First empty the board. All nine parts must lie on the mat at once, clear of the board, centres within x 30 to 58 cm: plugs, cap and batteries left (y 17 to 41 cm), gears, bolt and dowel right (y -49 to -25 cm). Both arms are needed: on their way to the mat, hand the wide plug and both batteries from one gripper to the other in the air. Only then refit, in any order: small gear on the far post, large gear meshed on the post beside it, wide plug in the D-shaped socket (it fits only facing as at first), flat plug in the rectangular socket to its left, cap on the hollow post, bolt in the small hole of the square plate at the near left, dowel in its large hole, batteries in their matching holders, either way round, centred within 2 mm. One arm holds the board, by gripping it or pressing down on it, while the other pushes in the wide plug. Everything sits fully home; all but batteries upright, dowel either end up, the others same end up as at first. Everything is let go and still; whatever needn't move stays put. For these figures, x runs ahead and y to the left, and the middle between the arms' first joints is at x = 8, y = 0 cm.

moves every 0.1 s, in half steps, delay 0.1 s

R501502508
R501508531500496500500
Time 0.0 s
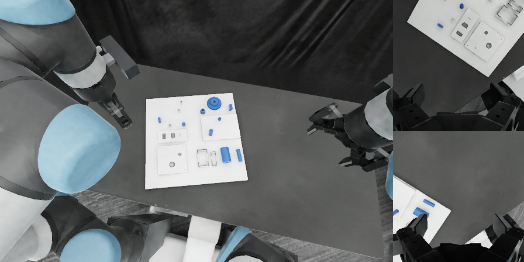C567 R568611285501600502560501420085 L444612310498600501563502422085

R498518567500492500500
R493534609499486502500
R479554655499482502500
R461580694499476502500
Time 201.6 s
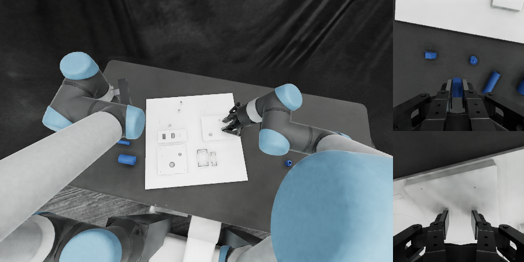C567 R522683331451587510481500402030 L422671335499600500525500403011

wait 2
L501502498
L506502499498496499490
L514504498498490499490
L522504497500484500490
L532506498500476500490
L542508498500468500490
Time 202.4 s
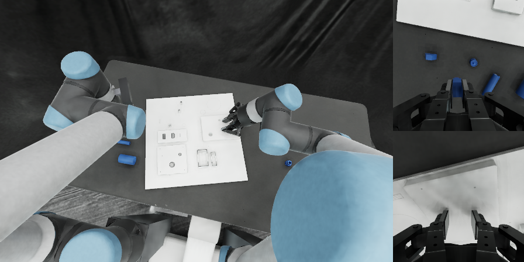C567 R522683331451587510481500402030 L423671335500600500527500404011

L551510497500460500490
L558512495500454500490
L565514493500448500490
L570516489500444500490
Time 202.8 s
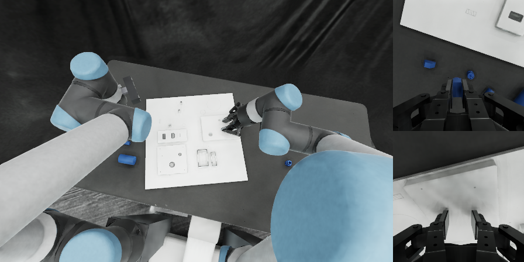C567 R522683331451587510481500402030 L429671335500600501542501409011

L576516488500440500490
L578516485500436500490
L582516483500434500490
L585518480498432499490
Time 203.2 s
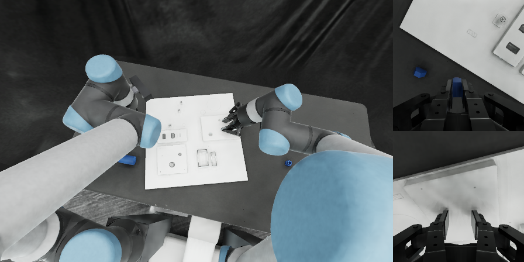C567 R522683331451587510481500402030 L438673334500600501563501422011

L584518478498430499490
L584518475498430499490
L584518472500430500490
L582518471499432502490
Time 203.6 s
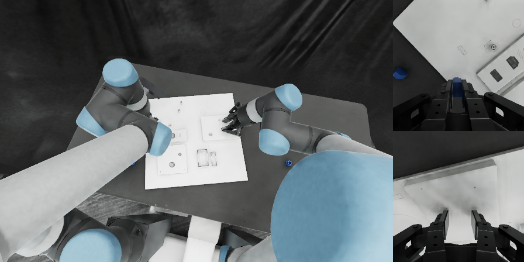C567 R522683331451587510481500402030 L448674332500600501582500443011

L580518469499432502490
L576518468499434502490
L570516469500438500490
L565516470500442500490
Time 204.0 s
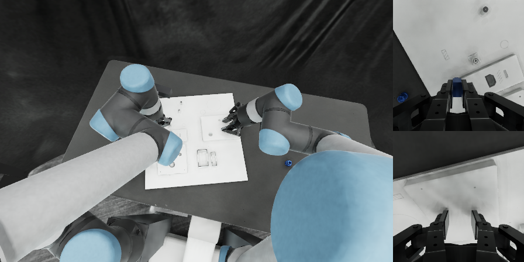C567 R522683331451587510481500402030 L458676329500600501595500468011

L559514470500446500490
L552514473500450500490
L546512475500456500490
L539512477500464500490
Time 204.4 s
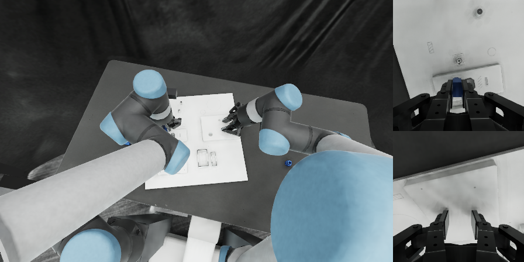C567 R522683331451587510481500402030 L466677325500600501600500491011

L531510481500472500490
L521508486499480502490
L513508490499486502490
L506506492499492502490
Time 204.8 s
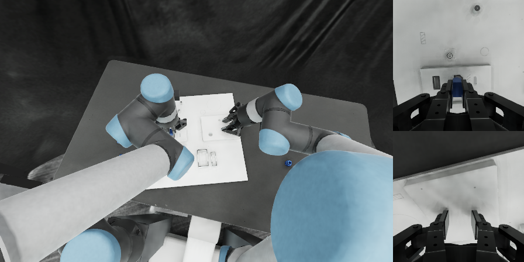C567 R522683331451587510481500402030 L470678323500600501600500504011

L502506494
L500504497
L498504496
L497504498
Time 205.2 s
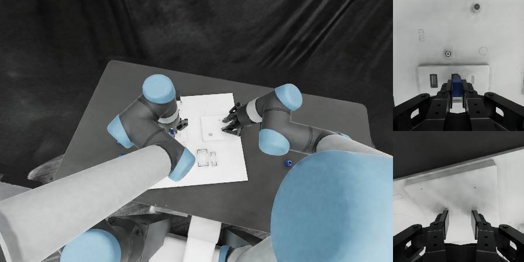C567 R522683331451587510481500402030 L471678323500600501600500506011

L497504498
hold
hold
hold
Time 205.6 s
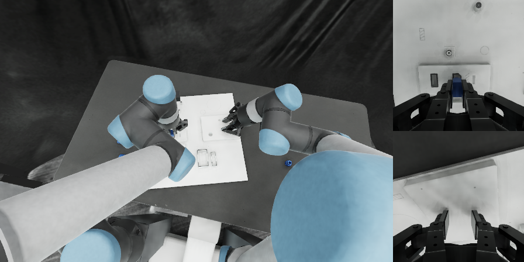C567 R522683331451587510481500402030 L470678322499600501600500506011

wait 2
L502500501
L502502501
L500504500
L500506500
L500508500
L500508500
L500508500
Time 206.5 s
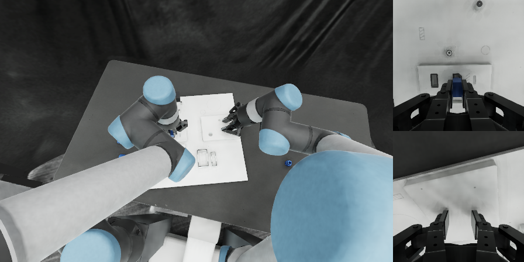C567 R522683331451587510481500402030 L470679322499600501600501506011

L502508501
L502506501
L502506501
hold
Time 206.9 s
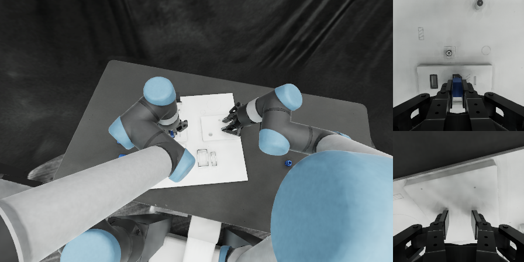C567 R522683331451587510481500402030 L470680322499600501600501506011

hold
hold
L500502500
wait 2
L500502500
hold
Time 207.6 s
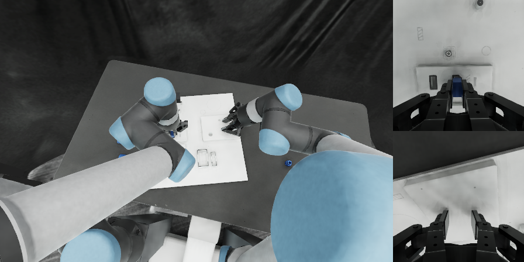C567 R522683331451587510481500402030 L470681322499600501600500506011

hold
L500502500
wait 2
L500502500
hold
L500504500
hold
L500504500
L500504500
L500506500
